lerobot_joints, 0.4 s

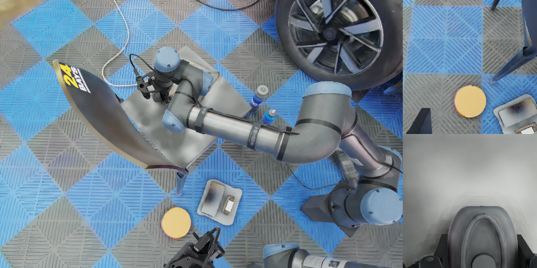R joints -66 -142 -50 -64 91 -50, 856 4 443, 22 10 -97, 94 -30 18, 52. L joints -44 -53 -110 -84 71 40, 370 299 756, 49 3 -87, 3 -100 -2, 88. Camera 400 207 1383, 22 -21 -95, -70 -72 0
{"right_j1.pos": -65.8, "right_j2.pos": -141.9, "right_j3.pos": -50.1, "right_j4.pos": -64.2, "right_j5.pos": 90.6, "right_j6.pos": -49.7, "right_grip.pos": 59, "left_j1.pos": -44.1, "left_j2.pos": -53.1, "left_j3.pos": -110.2, "left_j4.pos": -84.1, "left_j5.pos": 71.1, "left_j6.pos": 39.7, "left_grip.pos": 100}

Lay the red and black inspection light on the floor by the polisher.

{"right_j1.pos": -64.3, "right_j2.pos": -144.5, "right_j3.pos": -44.4, "right_j4.pos": -67.3, "right_j5.pos": 90.3, "right_j6.pos": -48.4, "right_grip.pos": 13, "left_j1.pos": -44.1, "left_j2.pos": -53.1, "left_j3.pos": -110.2, "left_j4.pos": -84.1, "left_j5.pos": 71.1, "left_j6.pos": 39.7, "left_grip.pos": 100}
